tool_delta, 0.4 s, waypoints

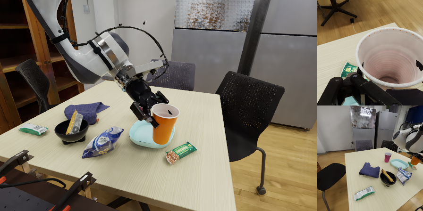R 31 287 482, 66 58 -48, -59 1 -81, 80. Camera 436, 2 43 90, 100 -4 0

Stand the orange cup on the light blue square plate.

R461448468515506489501
